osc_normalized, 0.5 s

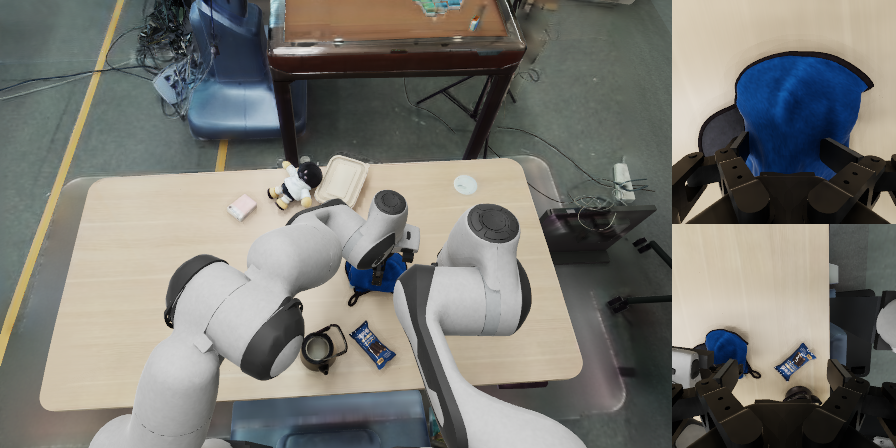R 335 -241 318, 2 0 -100, -100 -2 -2, 85. L 520 -135 45, 0 0 -100, -99 10 0, 70. Camera 35 -40 1173, 47 2 -88, 4 -100 0

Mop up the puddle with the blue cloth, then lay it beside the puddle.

[0.000, 0.000, 0.000, 0.000, 0.000, 0.000, -1.00, 0.011, -0.086, 0.013, -0.007, 0.006, -0.003, -0.65]
